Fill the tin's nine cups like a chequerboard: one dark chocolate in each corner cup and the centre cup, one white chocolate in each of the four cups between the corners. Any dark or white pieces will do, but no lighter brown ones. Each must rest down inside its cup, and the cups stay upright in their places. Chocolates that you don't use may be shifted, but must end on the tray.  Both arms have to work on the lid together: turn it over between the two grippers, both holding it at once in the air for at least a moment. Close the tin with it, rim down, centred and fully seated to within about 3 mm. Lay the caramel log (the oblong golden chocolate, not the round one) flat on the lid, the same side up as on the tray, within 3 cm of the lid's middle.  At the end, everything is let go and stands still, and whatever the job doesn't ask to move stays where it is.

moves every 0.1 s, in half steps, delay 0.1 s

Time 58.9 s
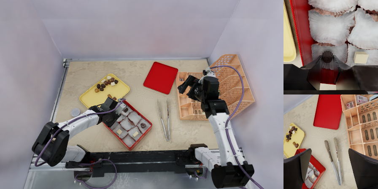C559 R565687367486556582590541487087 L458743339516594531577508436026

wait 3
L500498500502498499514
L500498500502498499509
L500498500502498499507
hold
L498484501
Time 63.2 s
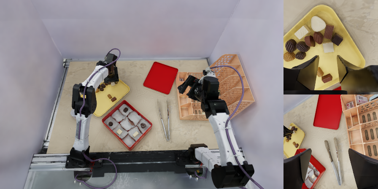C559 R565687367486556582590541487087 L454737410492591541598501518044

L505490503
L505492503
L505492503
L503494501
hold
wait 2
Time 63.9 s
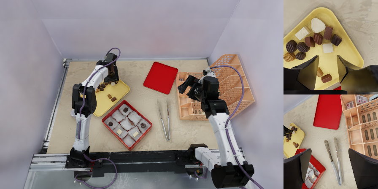C559 R565687367486556582590541487087 L454736411492590542598500518044

L501508502500498500500
L500518508502496499500
L500524508
L499532509
L499542503
L497552499
L498556492494500502500
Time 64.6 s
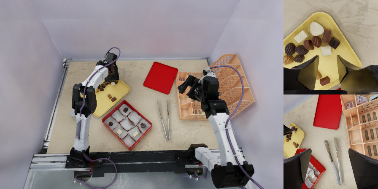C559 R565687367486556582590541487087 L455737413493589545598498519044

L495556491494500502500
L495550489494500502500
L496542489494500502500
L497534490
L497530490494500502500
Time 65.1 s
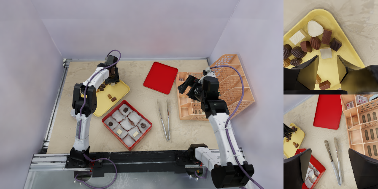C559 R565687367486556582590541487087 L455741413493589544598499519044

L497530490494500502500
L496530489492500502500
L496530489492500502500
L496528489494500502500
L497520490
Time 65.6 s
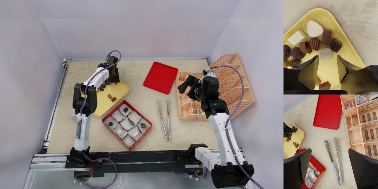C559 R565687367486556582590541487087 L455744412492590542598500519044

L499506496
L499496504
L500492506
L499494504
L499494504
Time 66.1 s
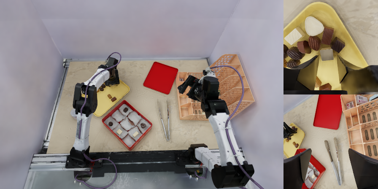C559 R565687367486556582590541487087 L454746411492591541598500519044

L501494504
L501494502
L501494502
L501494502
L501494502
L501494502
L501494502
L501494502
L501494502
L501494502
L501494502
L501496502
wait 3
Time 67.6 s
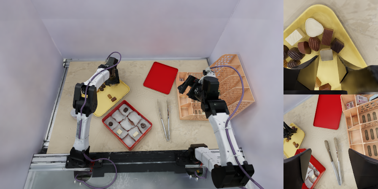C559 R565687367486556582590541487087 L455745412492590542598500519044

hold
L499500498498500501468
L499500498498500501468
L499500498498500501478
L498504494498500501486
L498506494498500501486
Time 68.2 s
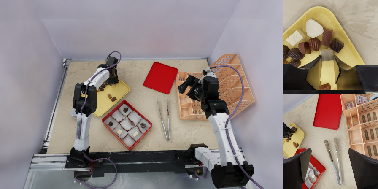C559 R565687367486556582590541487087 L455744412492590542598500519028

L498506494498500501486
L498506494
L498506494
L498506494
L498506494
L499506496
L499504496
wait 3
L502484506502500499490
L503468510504500499490
L502444508506504498490
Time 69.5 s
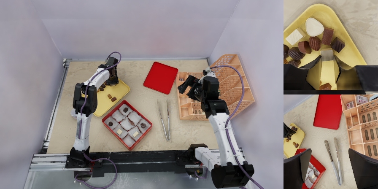C559 R565687367486556582590541487087 L454745411492591541598500519028

L502420506506508498490
L512382484506524498490
L521348460506540498490
L559346421511558495490
L593364394515572493490
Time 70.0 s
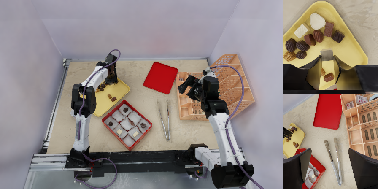C559 R565687367486556582590541487087 L454731407495591542600501510028

L625414356508578493490
L649450351506582494490
L643472353504576492490
L628476353504570492490
L621470356506566492490
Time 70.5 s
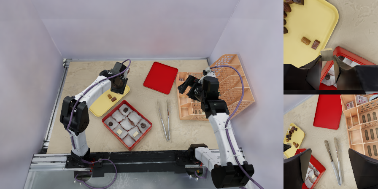C559 R565687367486556582590541487087 L475722375513592538594502465028

L619464358506564492490
L614472381509558489490
L606488402508554487490
L574524441508528487490
L555546475510508486490
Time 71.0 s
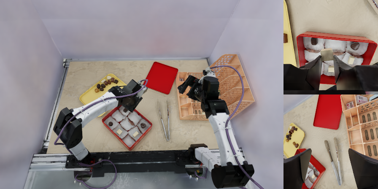C559 R565687367486556582590541487087 L492721350526591533577501436028

L537564497508500487490
L531568507508500487490
L529556514507502487490
L527552513505502490490
L526542511504502492490
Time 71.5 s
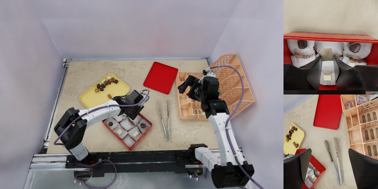C559 R565687367486556582590541487087 L493735348527591533576501435028

L524536509504502492490
L521532508504502492490
L519532509502502493490
L511528503499502496490
L506524500497502499490
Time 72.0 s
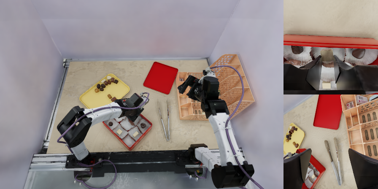C559 R565687367486556582590541487087 L493741348527590533576501435028

L506516500
L509510501
L512508505
L512506505
L514506504
L513506502
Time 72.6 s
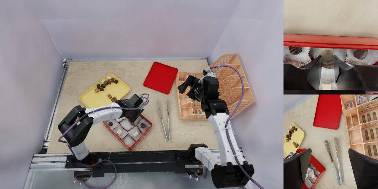C559 R565687367486556582590541487087 L493743347526591532576501435028

L511506503
L509502503
L507500502
L506498498
L504498499
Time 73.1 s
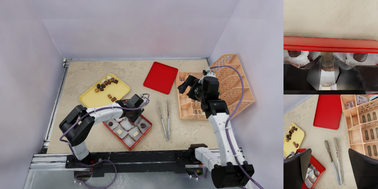C559 R565687367486556582590541487087 L494744348527590533576501435028

hold
hold
hold
L500498500500500500514
L500498500500500500509
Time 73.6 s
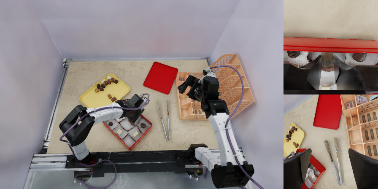C559 R565687367486556582590541487087 L494744348528591532576500435028

L500498500500500500507
hold
L500480500
L498462501
L498418501
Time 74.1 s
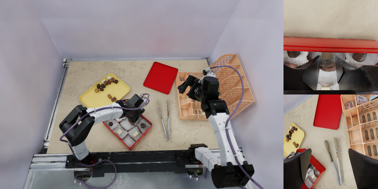C559 R565687367486556582590541487087 L494743347527591532576500435036

L501374502
L490352503500500500500
L474352504499498503500
L437398526500470506508
L408438554500442506508
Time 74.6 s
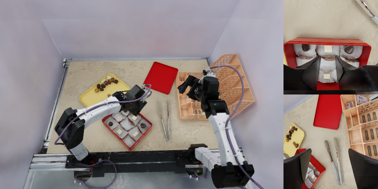C559 R565687367486556582590541487087 L496720352530589535576499435038

L373476592504416505506
L359488619509400503500
L354496635513394502500
L355504639513392502500
L359510638511390503500
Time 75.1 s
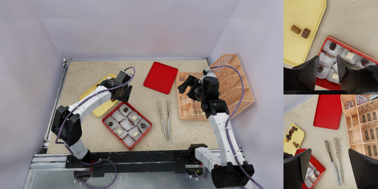C559 R565687367486556582590541487087 L471719372506588547599502484043

L358508636514390504500
L359506632514390504500
L354506623512392505500
L367510610510400505500
L378514601508408506500
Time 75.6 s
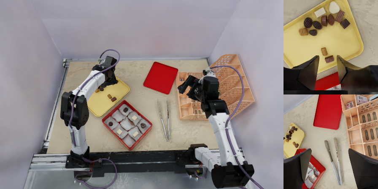C559 R565687367486556582590541487087 L447723401475585547589500546043

L410526582508430506500
L433538569506450506500
L455552545502470506500
L470556539502482506500
L476548524500488506500
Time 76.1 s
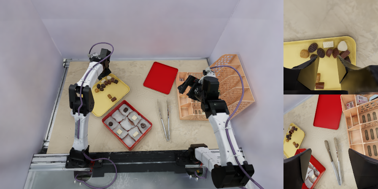C559 R565687367486556582590541487087 L438732417464584540573499568043

L480534523502490506500
L481514520506490506500
L482502516508490506500
L481494512508490506500
L480494508506490506500
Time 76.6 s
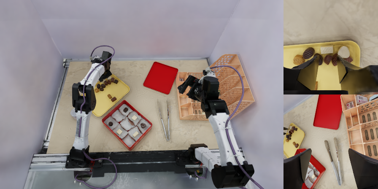C559 R565687367486556582590541487087 L438738419463584539573500568043

L478494505504490505500
L480494504504490505500
L478496505504490505500
L480494504504490505500
L482496503504490505500
L486496502502494506500
